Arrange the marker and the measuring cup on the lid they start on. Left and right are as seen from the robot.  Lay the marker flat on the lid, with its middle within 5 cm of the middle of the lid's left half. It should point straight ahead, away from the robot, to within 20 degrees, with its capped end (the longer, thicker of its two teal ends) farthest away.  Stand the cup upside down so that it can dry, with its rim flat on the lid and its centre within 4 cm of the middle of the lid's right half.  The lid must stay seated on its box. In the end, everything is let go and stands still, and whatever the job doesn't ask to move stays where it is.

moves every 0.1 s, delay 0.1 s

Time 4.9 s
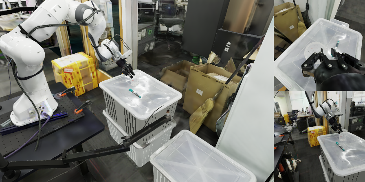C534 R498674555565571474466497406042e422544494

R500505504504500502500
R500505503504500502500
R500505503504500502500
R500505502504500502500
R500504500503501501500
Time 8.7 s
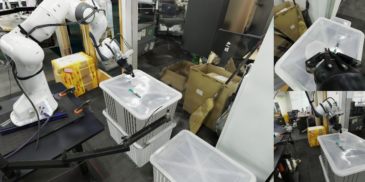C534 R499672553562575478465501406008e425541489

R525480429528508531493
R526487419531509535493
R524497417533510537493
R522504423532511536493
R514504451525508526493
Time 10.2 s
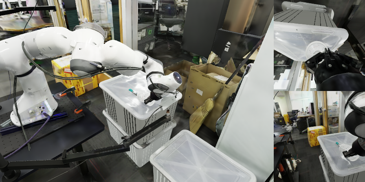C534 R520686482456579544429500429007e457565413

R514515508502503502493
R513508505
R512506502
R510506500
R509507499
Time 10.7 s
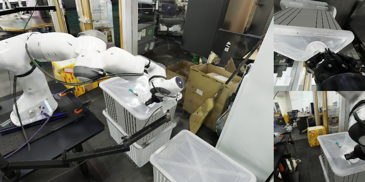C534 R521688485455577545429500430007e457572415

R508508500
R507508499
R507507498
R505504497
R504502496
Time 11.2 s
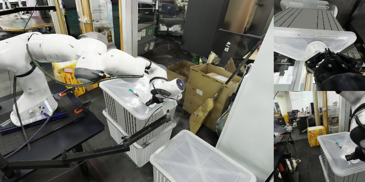C534 R522689485455576547427500431007e458574416

R502502497
R500502497
R500502497
R499502497
R499502497
R499502497
R499502497
R499502497
R499502497
R499502497
R499502497
R499501497499500499539
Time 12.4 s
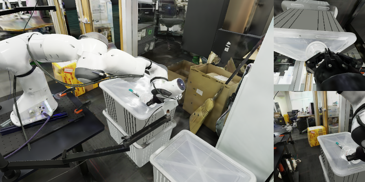C534 R523689485456576547427500431007e458575417

R499501497499500499539
R499501498499500499537
R500495505501499499528
R504489506502499499519
R507486502502499499510
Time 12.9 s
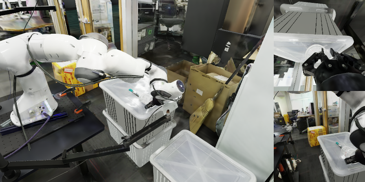C534 R523692483456578545427499432040e458574417

R511476496
R514467491
R509451497499500499500
R503438504497500498500
R487430524493501496500
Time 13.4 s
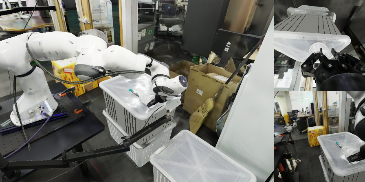C534 R528684481459580544428501431046e457569417

R473429540488502494500
R460440556484503490500
R450452563480503487500
R445472568477504485500e477421548
R444485570476504483500e476434563
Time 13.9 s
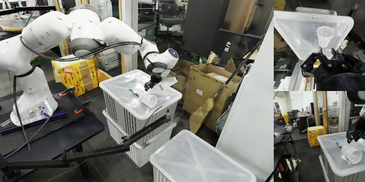C534 R522664500470589534427501432046e454547422

R449505566476505482500
R455518563477505482500
R464529554481505484500
R472535548485505486500
R482532534489505489500
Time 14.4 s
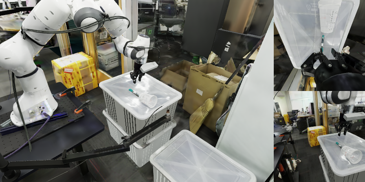C534 R501670527493600506425498434046e447533448

R490527525493504492500
R498518515496504495500
R503512510499503497500
R505508508500503499500
R504507509501503499500
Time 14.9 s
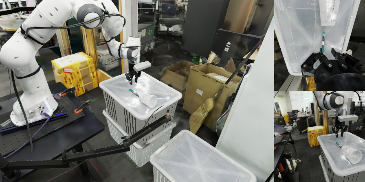C534 R498675530500600499424499435046e445534459

R502507510501503500500
R501507511
R500506511
R499505510
R498502507
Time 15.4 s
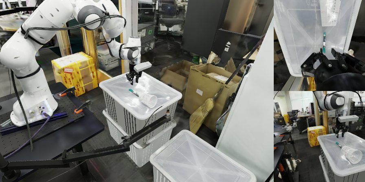C534 R499676532500600499423500437046e445536460

R499500503
hold
R500498498
R499498497
R499498497
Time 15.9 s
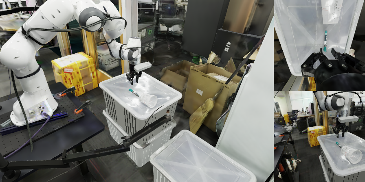C534 R499677533500600500422500437046e446537460

R498498497
R498498497
R498498497
R498498497
R498498497
R499498497
R499498498
R499498498
R499499498
R499499499
R500504497
R500510496
R501524493
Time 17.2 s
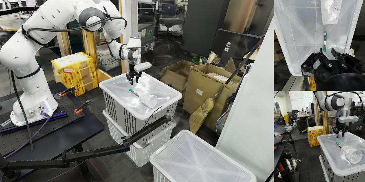C534 R499677533500600500422500437046e446538460

R503538492
R504552493
R506561496
R509557503503500498500
R510550507503499498500
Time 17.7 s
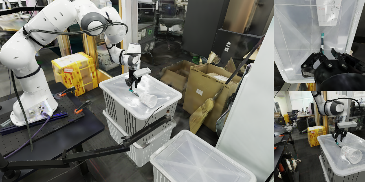C534 R497688527497600498423497437046e448543460

R511537511502499497500
R511526512502499497500
R511517512502499496500
R510513510502499496500
R510511509502499496500
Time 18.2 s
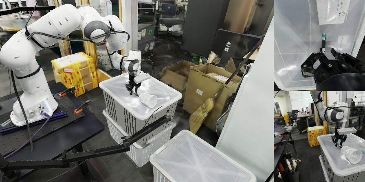C534 R498697528497600498423497437046e451550461

R509511508502500497500
R508511507502500497500
R508512507501500497500
R506511506
R504509505
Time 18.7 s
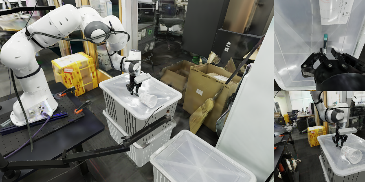C534 R499698528499600499423499436046e450551462

R502505504
R501501502
hold
hold
R499501499
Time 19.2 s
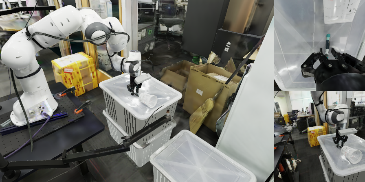C534 R500699530500600499423500436046e450553464

R499501499
R499501499
R499501499
R499501499
R499501499
R499501499
R499501499500500501460
R499501499500499500460
R499501499500499500460
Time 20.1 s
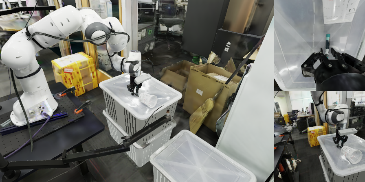C534 R500699530500600500422500437039e450553464

R497499498500499500466
R497498498500499500476
R495495497500499500484
R495495497500499500485
R495495497500499500485
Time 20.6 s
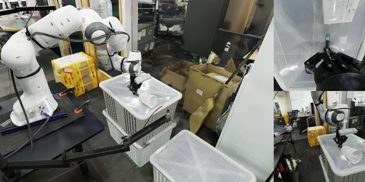C534 R501699530500600500422500437015e450553464

R495495497
R495495497
R495495497
R495495497
R496496496
R498496497
R501496498
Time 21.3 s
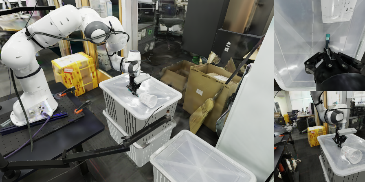C534 R499699530500600500423500437015e450552463

R503496499
R504496500
R504496500
R503497501
R502499501
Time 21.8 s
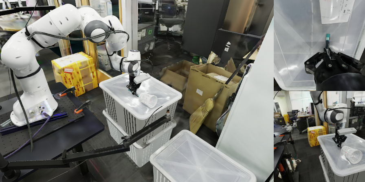C534 R499698529500600500423500437015e450551463

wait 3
R499497501
R499492502500501501490
R496482511500510501490
R493473519500518501490
R486468535500535501490
R479467547499547502490
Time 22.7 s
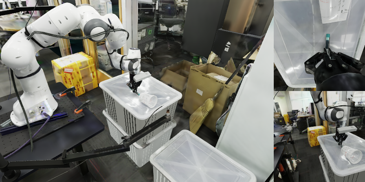C534 R500694532501600502417502445015e448549464

R473475561498560502490
R472484569497569502490
R476499571497572501490
R479511571497573501490
R485525561497563501490
